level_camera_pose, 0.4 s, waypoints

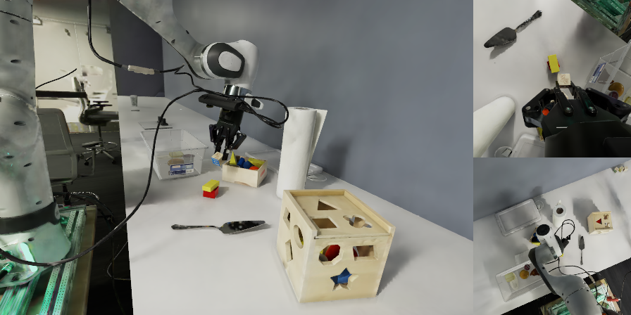R -39 234 731, -21 97 -13, -82 -10 57, 30. Camera 350, 1 31 95, 100 -5 0
R490558433479597487418490557030

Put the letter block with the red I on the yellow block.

R486563424475585453411498545000
